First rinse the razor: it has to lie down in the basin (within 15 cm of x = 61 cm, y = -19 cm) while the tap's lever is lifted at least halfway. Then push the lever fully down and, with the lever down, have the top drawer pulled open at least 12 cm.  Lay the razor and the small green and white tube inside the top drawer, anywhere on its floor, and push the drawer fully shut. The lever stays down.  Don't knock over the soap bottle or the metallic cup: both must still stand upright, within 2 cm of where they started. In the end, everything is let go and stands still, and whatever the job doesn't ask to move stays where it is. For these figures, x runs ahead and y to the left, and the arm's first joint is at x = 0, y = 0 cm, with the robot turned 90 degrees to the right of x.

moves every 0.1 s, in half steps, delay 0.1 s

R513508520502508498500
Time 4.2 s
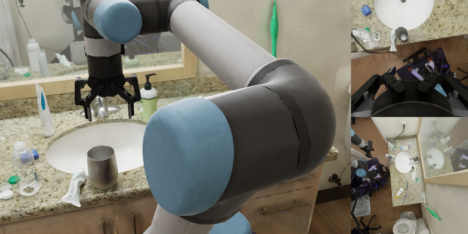C529 R460613446501600496599499514085

R526514539502518498500
R551528573505532497500
R566538592505542497500
R581548612505550495500
R583550615505552495500
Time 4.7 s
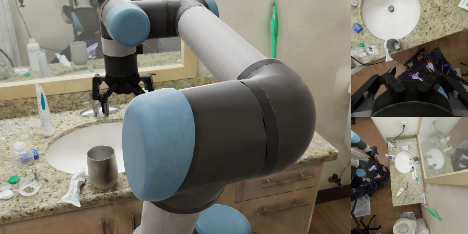C529 R469617460503600499600497493085

R586552619505554493460
R586552617507554493460
R586552619507554493461
R584552617507554495476
R584552617505554495491
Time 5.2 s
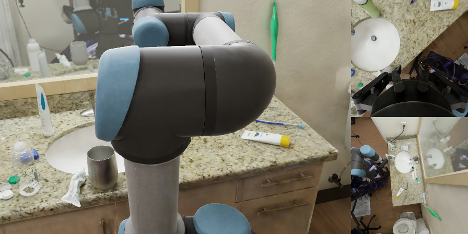C529 R488628488508600503588495452049

R586550617505554495500
R586550619507552495500
R586550619507552495500
R586550619507554493500
R586548619507554493500
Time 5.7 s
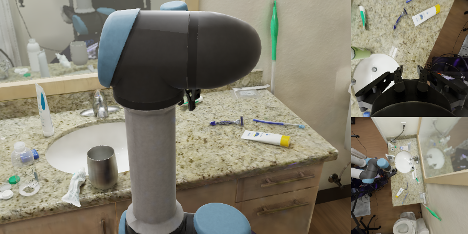C529 R507639515513599505560496420044

R586548619507554495500
R586550619507552495500
R584556617505546495500
R583560615505540495500
R576562606502528498500
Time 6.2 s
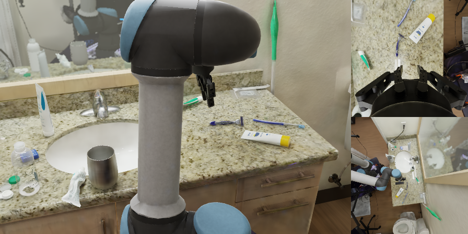C529 R527650543520598504524499403044

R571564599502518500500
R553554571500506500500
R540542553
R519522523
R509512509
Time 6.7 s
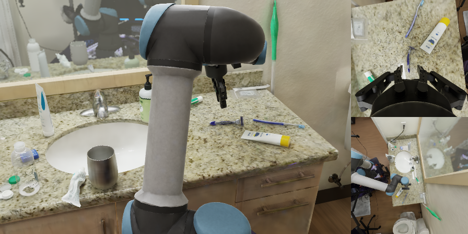C529 R539660561521598503514501401044

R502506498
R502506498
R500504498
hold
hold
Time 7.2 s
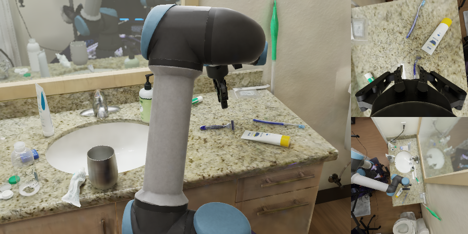C529 R540661562521598503514500401044

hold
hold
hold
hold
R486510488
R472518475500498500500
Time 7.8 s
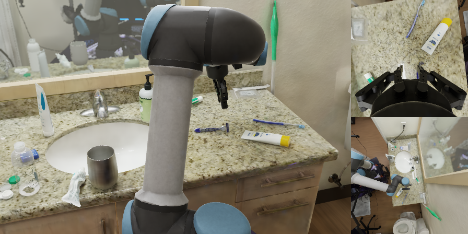C529 R540662561520598503514500401044

R448526459500496500500
R437528451500494500500
R445540455500494500500
R461550465
R484554483
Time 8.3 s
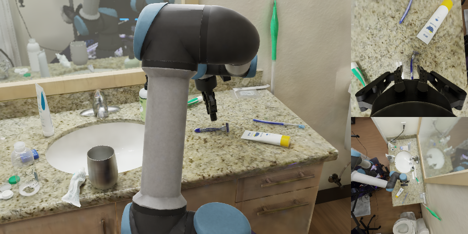C529 R529670552520598502517499401044

R499554496
R508544503
R508536503
R504518501500498500460
R504506501500498500460
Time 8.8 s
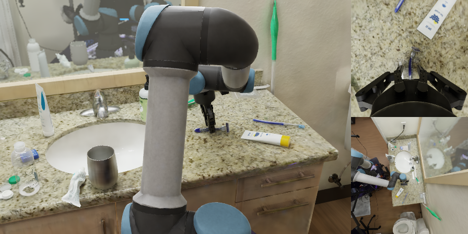C529 R529681551520598503517499402044

R502498500500498500460
R502500500500500500472
R500500498500500500487
R500500498500500500488
R500500498500500500488
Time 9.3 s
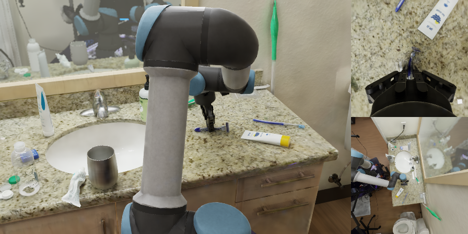C529 R529681551520598504518500402012

R500500498500500500488
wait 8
R500476498
R500452498
R481416493498486502490
R462398486498472502490
R429418474495448503490
R410452467493436505490
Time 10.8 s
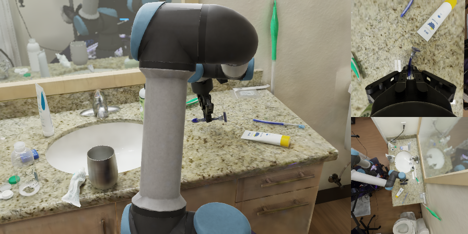C529 R524668549519598503529498404012

R393482462491424507490
R389488460491422507490
R385494457491420509490
R385494457491422509490
R377498458491422509490
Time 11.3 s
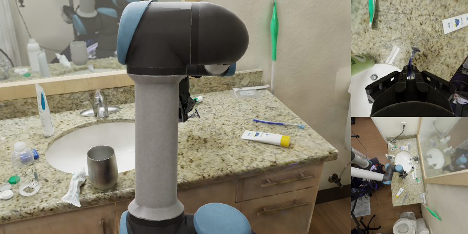C529 R501665540511599504578494438012

R371500459491422507490
R358508461491424507490
R354512466491426507490
R350522474493434507490
R351528480493440505490
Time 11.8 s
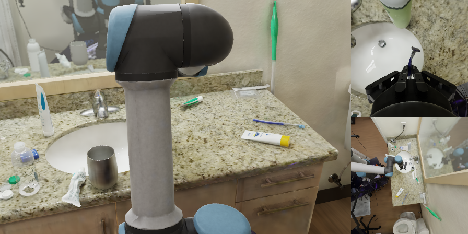C529 R470667531504600500600496493012

R366552486495454503490
R382574493495460503490
R415602500497474504490
R438614508498482502490
R466624513500494502490
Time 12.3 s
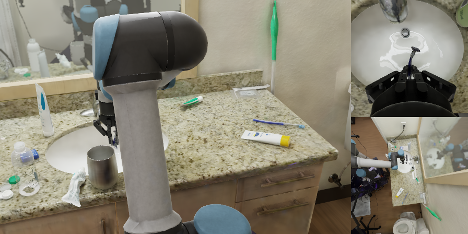C529 R445681528501600497597500525012

R476626512
R484612512
R486598510
R491568505
R495550503
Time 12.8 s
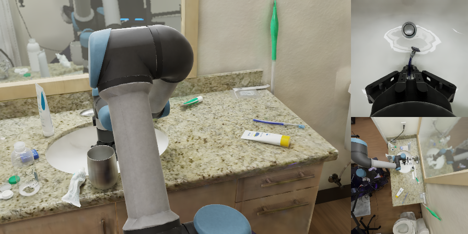C529 R439710530501600496596500528012

R498522502
R498510502
R498498500500500500528
R498498500500500500528
R498498502500500500528
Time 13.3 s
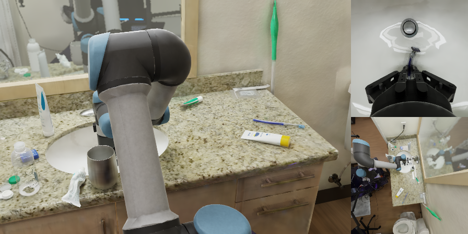C529 R439714530501600496596500528017

R498498502500500500518
R498498502500500500506
hold
hold
hold
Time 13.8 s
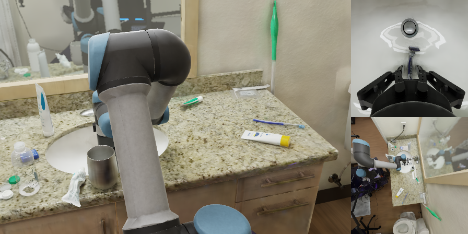C529 R439714531501600496596500528040

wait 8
R500480500
R500460500
R500420500506500501500
R498394502512500502500
R498368502525502506475
R496362499533504509475
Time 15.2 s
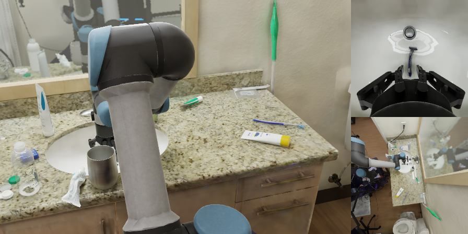C529 R439700531500600501596500527039

R493356505545506511476
R490358513549506512491
R478366535557508513491
R469374552563510514491
R463400567563512514492
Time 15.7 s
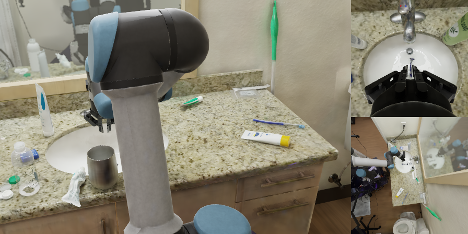C529 R436669535492592538597500522010

R464420569559510512500
R471450556543508509500
R477466541532506505500
R491484521514504502494
R496494510506502501514
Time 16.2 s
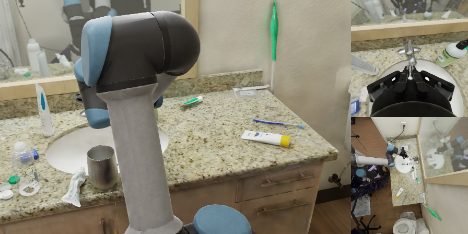C529 R429654548489572569599500516006

hold
R502498500500500500505
R502500500500500500493
R502500500500500500486
hold
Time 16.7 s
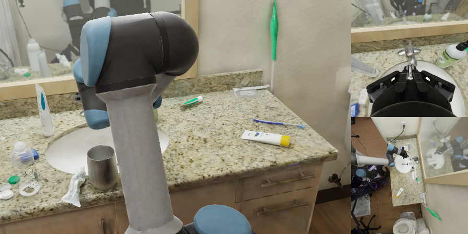C529 R428654548489571570599500515007

hold
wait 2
R497510516
R495520534
R492522549
R491516553
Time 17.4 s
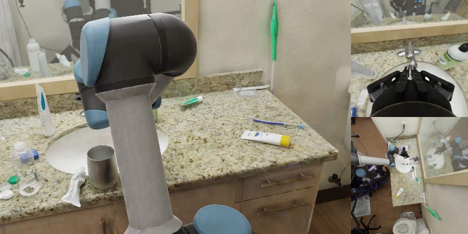C529 R428656551489571570599500515006

R492498547
R494486539
R495472534
R495470534
R495470532
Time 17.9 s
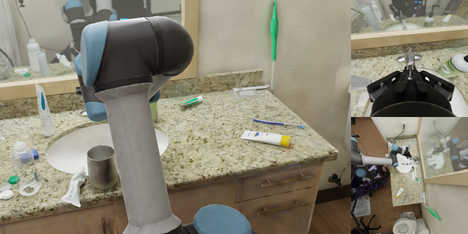C529 R426654561489571570599500515006

R497474530
R499486520
R498496510
hold
hold
